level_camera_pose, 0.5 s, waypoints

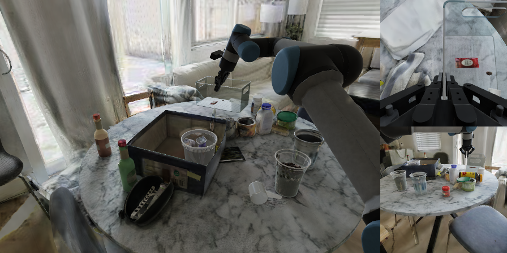R 126 364 1118, -32 93 18, 51 1 86, 4. Camera 520, -1 46 89, 100 3 0
R531591530468593518551501586004

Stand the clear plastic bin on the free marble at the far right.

R531601530468593518551501586000
